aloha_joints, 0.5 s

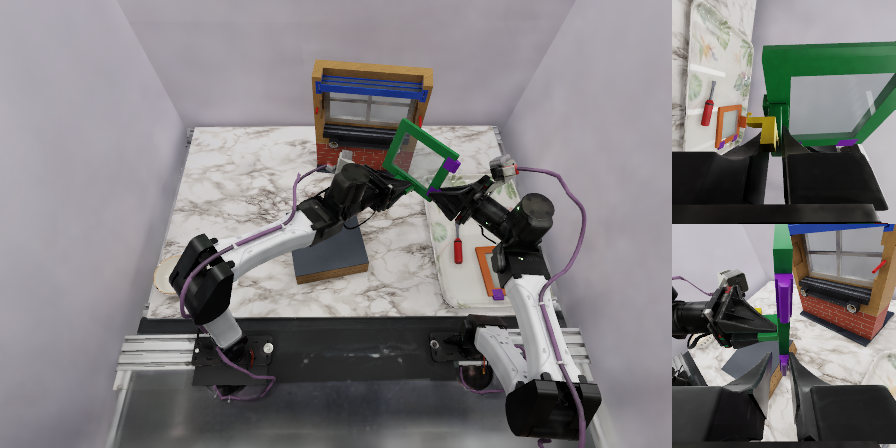R joints -5 46 38 9 -47 18, 280 -195 301, 74 67 1, 65 -70 -30, 17. L joints -52 95 74 6 -5 -91, 317 -123 279, 67 -69 -27, 18 -21 96, 12. Camera -167 47 949, 50 -1 -87, -2 -100 0
[-0.900, 1.660, 1.288, 0.103, -0.088, -1.587, 0.14, -0.090, 0.799, 0.657, 0.165, -0.827, 0.319, 0.21]

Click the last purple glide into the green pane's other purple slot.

[-0.900, 1.655, 1.289, 0.102, -0.090, -1.587, 0.00, -0.103, 0.774, 0.649, 0.141, -0.831, 0.317, 0.19]
